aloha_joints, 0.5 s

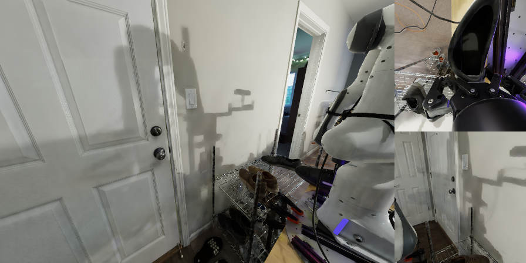R joints -41 -1 -41 -172 -3 170 -80, 47 -298 64, 0 1 -100, -5 100 1, 87. Camera 55 600 525, 79 -54 -27, -57 -82 -4
[-0.711, -0.015, -0.709, -3.008, -0.056, 2.974, -1.401, 1.00]

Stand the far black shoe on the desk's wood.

[-0.804, -0.170, -0.715, -3.011, -0.381, 2.839, -1.182, 1.00]
